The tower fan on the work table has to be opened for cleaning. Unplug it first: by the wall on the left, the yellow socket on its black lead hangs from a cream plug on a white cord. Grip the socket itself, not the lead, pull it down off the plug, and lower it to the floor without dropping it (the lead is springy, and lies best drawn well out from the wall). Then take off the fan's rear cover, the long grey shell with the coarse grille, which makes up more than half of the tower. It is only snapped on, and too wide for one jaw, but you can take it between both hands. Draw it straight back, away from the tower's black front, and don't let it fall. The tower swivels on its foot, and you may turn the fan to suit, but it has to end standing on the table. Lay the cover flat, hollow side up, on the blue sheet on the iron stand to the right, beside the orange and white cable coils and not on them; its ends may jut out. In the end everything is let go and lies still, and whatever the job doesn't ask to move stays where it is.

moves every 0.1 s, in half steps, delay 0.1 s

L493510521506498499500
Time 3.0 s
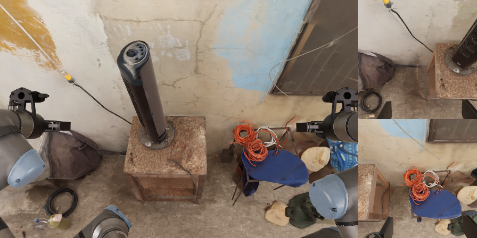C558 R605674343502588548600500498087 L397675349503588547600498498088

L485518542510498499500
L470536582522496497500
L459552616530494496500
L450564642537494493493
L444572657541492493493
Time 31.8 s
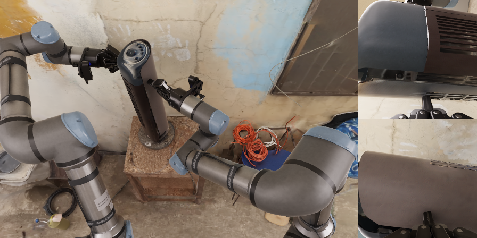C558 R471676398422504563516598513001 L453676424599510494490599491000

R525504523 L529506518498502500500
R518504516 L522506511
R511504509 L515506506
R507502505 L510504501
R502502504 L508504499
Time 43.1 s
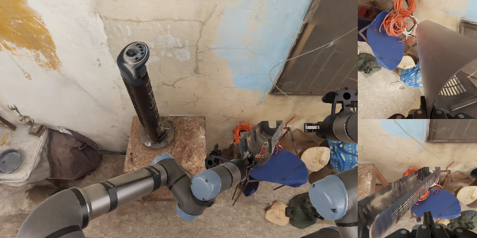C558 R605674343502588548600499498001 L569721330568559545525425561006

L559706474534530483495
L554708481536528483495
L549712486536526483495
L543714488538524483495
L539716491540522483495
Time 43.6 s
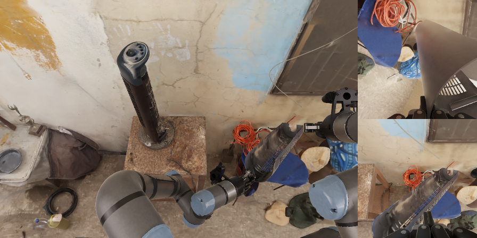C558 R605674343502588548600499498001 L578752327579544543526413543006

L533718494540520483495
L530720496542520482495
L526720497544518482495
L522720499546518482495
L521720503546516480495
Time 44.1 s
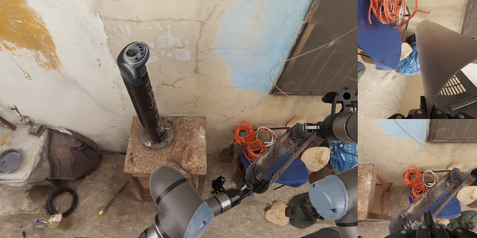C558 R605674343502588548600499498001 L584784327587527542520404520006

L514722502548516480495
L512722500548516480495
L504710498544514482495
L499696494540512483495
L495670493532508486495
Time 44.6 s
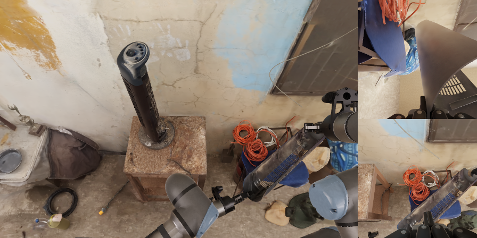C558 R605674343502588548600499498001 L587816327592508539511401495006

L493648493525506489495
L493618493517504494495
L493596495512502496495
L494564497508502497495
L494542499
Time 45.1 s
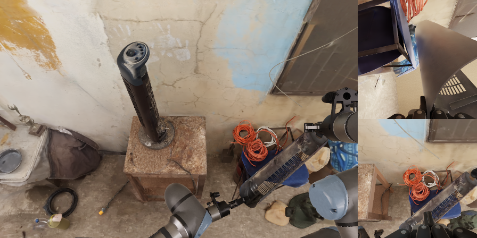C558 R605674343502588548600499498001 L586835327593500537506401484006

L496524499
L496514501
L498508500
L498506500
L498504500
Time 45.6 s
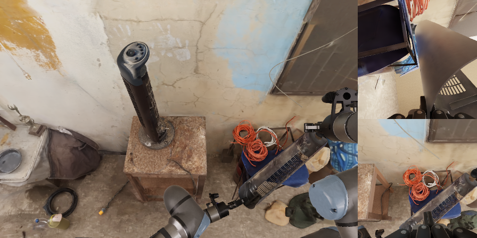C558 R605674343502588548600499498001 L586838326593499537505402483006

hold
hold
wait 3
L502500498498500498495
L502500498496500497495
L503502496493500495495
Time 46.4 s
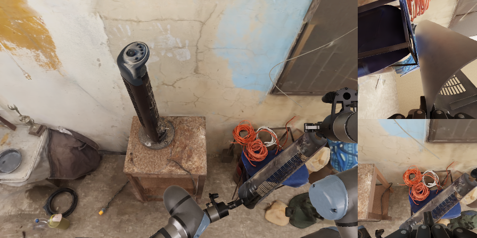C558 R605674343502588548600499498001 L586838326593499537505401484006

L503502494491500493495
L505504491491500493495
L505504493489500493495
L503504494493500495495
L503506496496500497495
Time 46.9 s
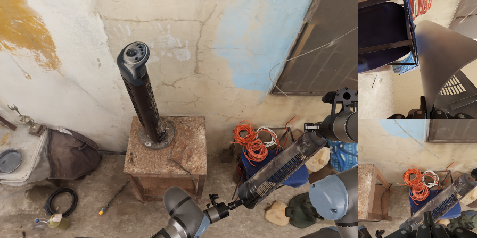C558 R605674343502588548600499498001 L586839326593497537502401488006

L502508498
L502508498
L500510498
L500510498
L500500500
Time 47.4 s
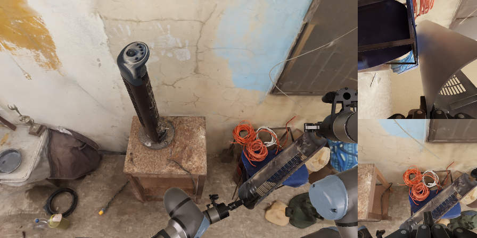C558 R605674343502588548600499498001 L586839326593496537500401489006

hold
hold
hold
hold
hold
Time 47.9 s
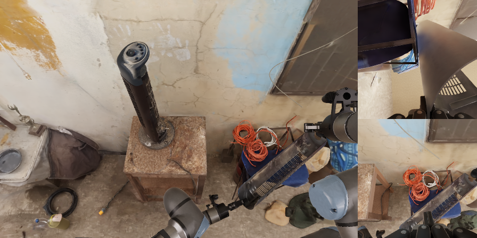C558 R605674343502588548600499498001 L586839325593497537501401489006

hold
hold
hold
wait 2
L500502500500500500535
L500502500500500498535
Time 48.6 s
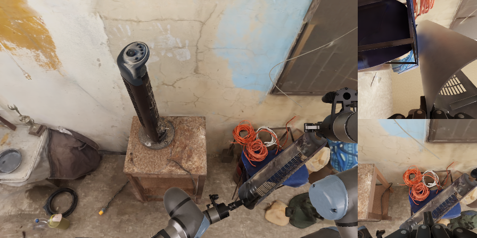C558 R605674343502588548600499498001 L586839326593497537501401489006

L500502500500500498535
L498502500500500500535
L498506498500500500527
L498506498500500500513
L498504498
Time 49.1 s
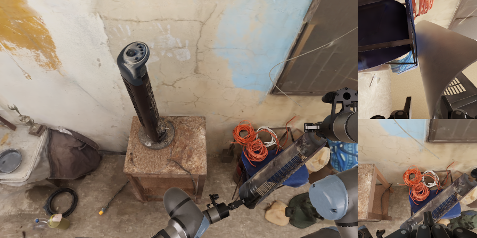C558 R605674343502588548600499498001 L587839326593496537500401489041

hold
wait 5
L491498493
L480498486
L455498467
L433494452
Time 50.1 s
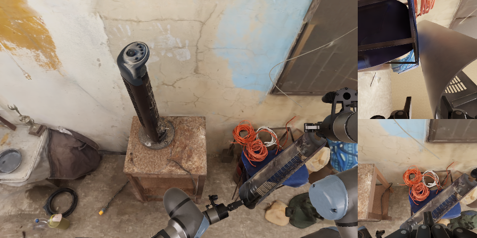C558 R605674343502588548600499498001 L585840324593496537500401489041

L413488437
L398480429
L407470433
L420460442
L444464461
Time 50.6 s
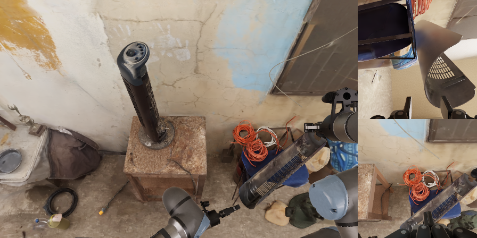C558 R605674343502588548600499498001 L571838315593496537500401489041

L467472476
L482482488
L493490495
L498494498
hold
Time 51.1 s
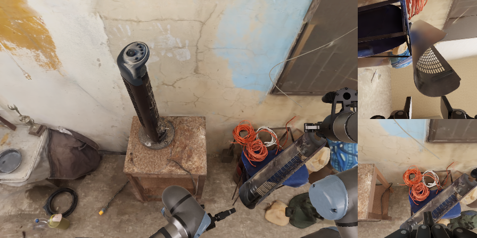C558 R605674343502588548600499498001 L567835312593496537500401489041

hold
hold
hold
hold
hold
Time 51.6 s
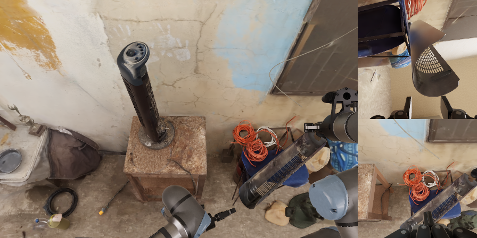C558 R605674343502588548600499498001 L567834312593496537500401489041

hold
hold
hold
hold
hold
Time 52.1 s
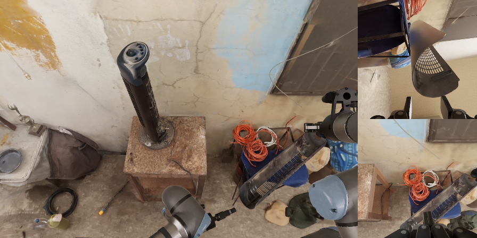C558 R605674343502588548600499498001 L567834312593496537500401489041

hold
hold
hold
hold
hold
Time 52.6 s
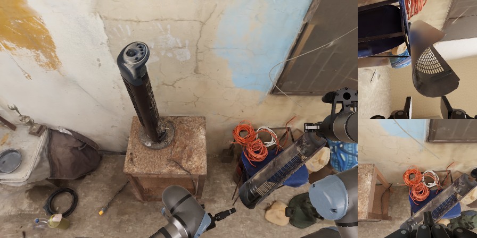C558 R605674343502588548600499498001 L567834312593496537500401489041

done
